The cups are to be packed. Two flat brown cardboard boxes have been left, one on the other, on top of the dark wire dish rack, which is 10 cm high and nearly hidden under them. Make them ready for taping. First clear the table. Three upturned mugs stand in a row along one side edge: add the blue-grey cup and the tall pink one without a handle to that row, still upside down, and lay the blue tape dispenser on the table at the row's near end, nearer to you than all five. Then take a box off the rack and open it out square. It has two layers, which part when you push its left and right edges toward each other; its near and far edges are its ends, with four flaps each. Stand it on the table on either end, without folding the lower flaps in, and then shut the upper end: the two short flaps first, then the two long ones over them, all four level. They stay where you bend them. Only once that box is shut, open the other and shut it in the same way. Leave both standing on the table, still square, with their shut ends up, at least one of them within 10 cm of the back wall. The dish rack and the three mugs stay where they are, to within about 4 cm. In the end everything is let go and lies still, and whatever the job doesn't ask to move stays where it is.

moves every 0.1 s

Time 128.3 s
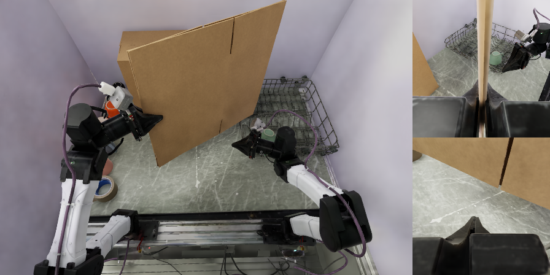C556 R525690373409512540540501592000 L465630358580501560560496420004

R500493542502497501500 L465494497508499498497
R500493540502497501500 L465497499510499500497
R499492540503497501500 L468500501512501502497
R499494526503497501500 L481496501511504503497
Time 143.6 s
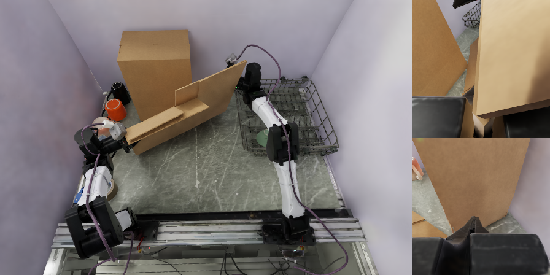C556 R504680449409501542542500591000 L443678376585499553551525418004

L502495498503502502498
L501495499
L500495500
L500495500
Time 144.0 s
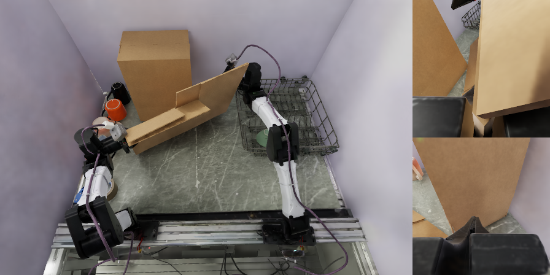C556 R504680449409501542542500591000 L444678375585499552550527418004

L500495500
L500496500
L500498500
hold
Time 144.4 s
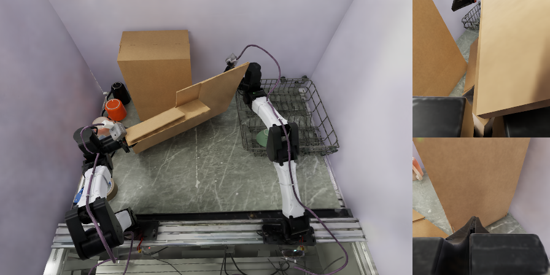C556 R504680449409501542542500591000 L444676375586499552550528418004

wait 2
R511501511499507500500
R523501521499513500500
R523502521499513500500
R530501524498514501500
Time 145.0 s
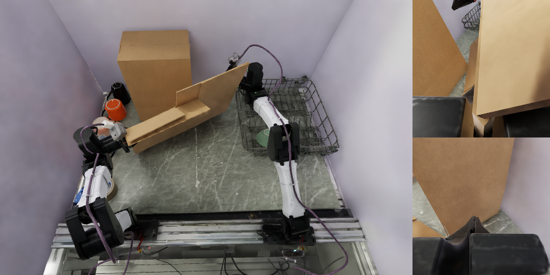C556 R509681453413502549549500587000 L444676375586499552550528418004

R533500524496514502500
R538494514492511504514
R544487505488508507507
R543480497487505508505
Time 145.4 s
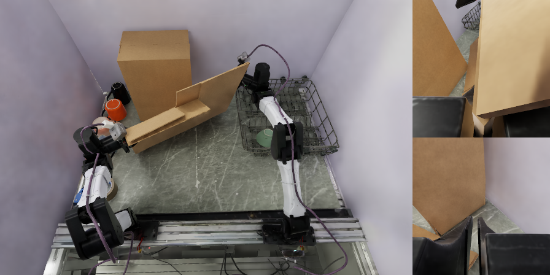C556 R520685459418504558558508581007 L444676375586499552550528418004

R541475485485505510500
R536464474485504510500
R527452468487502510505
R523441463490503510507
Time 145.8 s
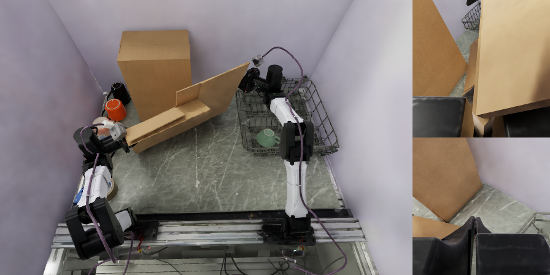C556 R533686456423510562562527573005 L444676375586499552550528418004

R521442459490504510506
R519454459489504509500
R518459458488505509500
R517464456487506509500
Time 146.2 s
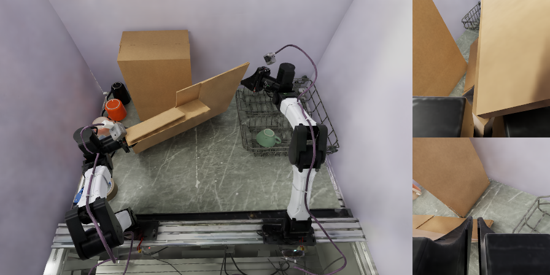C556 R540678446425512565564540565009 L444676375586499552550528418004

R515469456486507509500
R514466455487508509508
R513463454487510510508
R511466456488510509506
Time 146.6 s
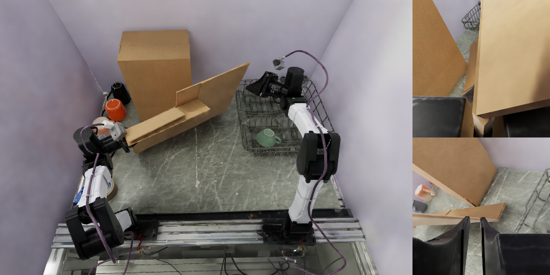C556 R545674433429517568565555553016 L444676375586499552550528418004

R506467455487511510505
R501468455486511510505
R499473458487511509500
R492473458486511510505
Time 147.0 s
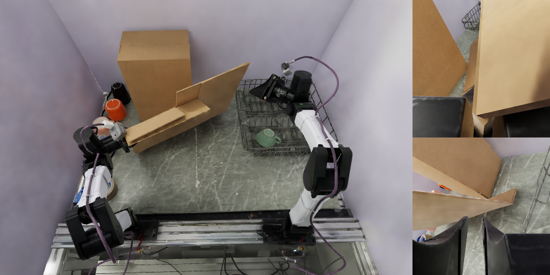C556 R547668422435521573565566538021 L444676375586499552550528418004

R486473457486512510500
R481475458486511510500
R475475457487511510500
R475475458487511510500
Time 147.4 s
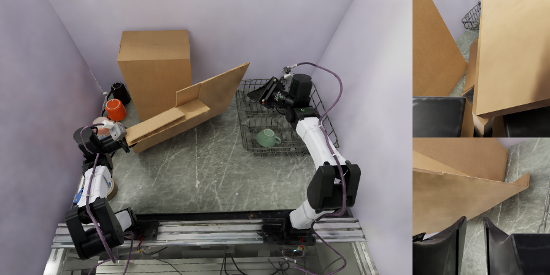C556 R542662411440526576562575523025 L444676375586499552550528418004

R476478460486512510500
R476478460486512511508
R476479460487513511508
R476481460487513511506
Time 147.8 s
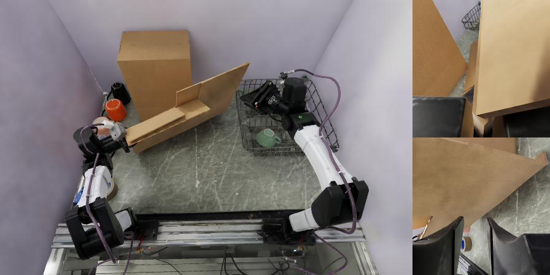C556 R534657400445530578557582508032 L444676375586499552550528418004

R475480461488512510505
R476478462490511510505
R476478463490511510500
R485479472494509508500
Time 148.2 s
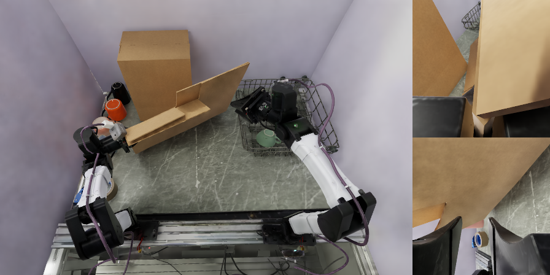C556 R525655389448536577551586495037 L444676375586499552550528418004

R484475472495509509505
R483470472496509510505
R476465466496508511500
R480464471498507510500
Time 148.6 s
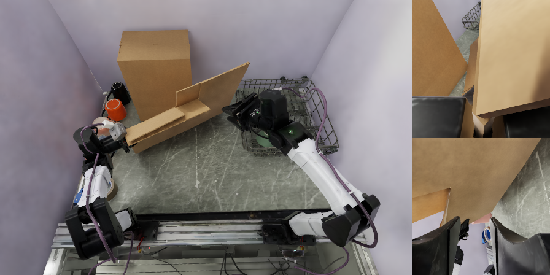C556 R517653381449539577546588485041 L444676375586499552550528418004

R482463473498508511500
R481466474497509511500
R476467472496508511500
R479469475497507510500
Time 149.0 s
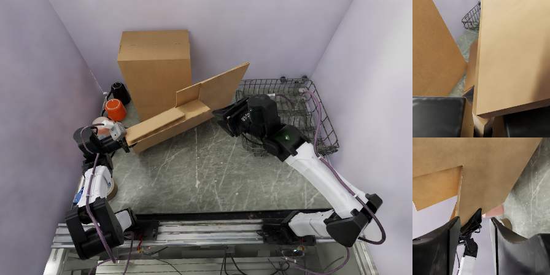C556 R508648372449539576538590479041 L444676375586499552550528418004

R483474484497509510508
R486482492496510508508
R485486494496509507506
R487485494497507507500
